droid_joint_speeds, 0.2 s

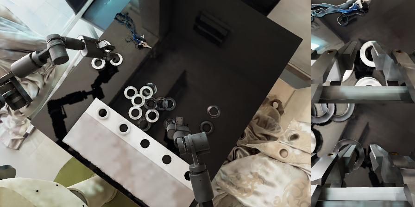R joints -31 77 29 -72 47 80 21, 532 -151 17, 30 16 -94, 47 -88 0, 26. L joints -123 -75 122 -86 -31 72 2, 641 308 49, 47 -31 -83, -55 -84 0, 28. Camera 365 -145 1202, 16 11 -98, 58 -82 0

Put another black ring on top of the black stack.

[0.00, 0.00, 0.00, 0.00, -0.01, 0.01, 0.01, 0.72, 0.00, 0.00, 0.00, 0.00, 0.00, 0.00, 0.00, 0.61]
